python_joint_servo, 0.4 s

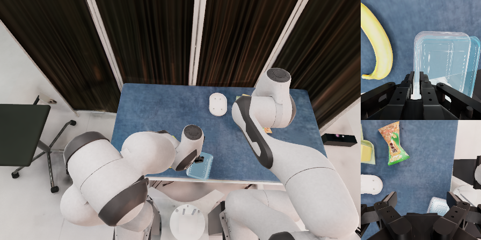R joints -1 -40 0 -153 -1 113 45, 336 -258 318, 1 -1 -100, -100 1 -1, 85. L joints -23 -7 -27 -164 -10 157 -70, 241 -15 96, -1 -1 -100, -26 -96 2, 9. Camera -108 41 1160, 48 0 -88, 1 -100 1
right.servo_j([-0.018, -0.706, 0.006, -2.669, -0.012, 1.976, 0.788])
right.gripper.move(0.085)
left.servo_j([-0.397, -0.122, -0.468, -2.858, -0.183, 2.744, -1.213])
left.gripper.move(0.009)

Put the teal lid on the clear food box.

left.servo_j([-0.364, -0.077, -0.469, -2.842, -0.119, 2.775, -1.228])
left.gripper.move(0.000)
